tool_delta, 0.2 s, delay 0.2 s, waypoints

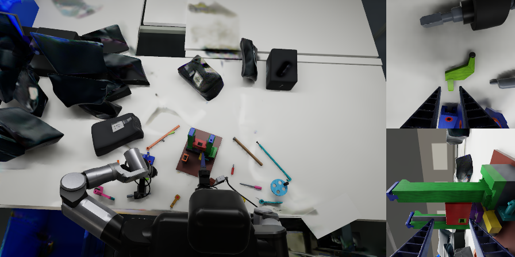R 71 1178 327, 6 -1 100, 1 100 1, 58. L -220 1276 252, -1 100 -1, -100 -1 5, 32. Camera 1298, 2 93 38, 100 -2 0

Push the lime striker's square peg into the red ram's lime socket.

R500501500500501500499 L500501509500501500468
